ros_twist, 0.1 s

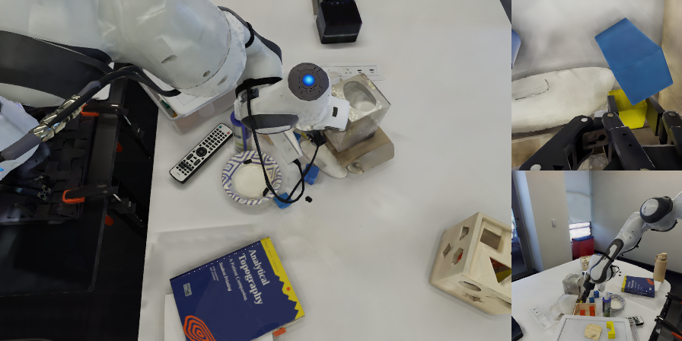R 663 89 30, 16 30 -94, -46 87 20, 32. Camera 493 -391 783, 3 44 -90, 100 -8 -1

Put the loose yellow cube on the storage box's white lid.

twist: {linear: {x: -0.017, y: -0.005, z: 0.010}, angular: {x: 0.02, y: 0.00, z: 0.03}}
gripper: {position: 0.000}
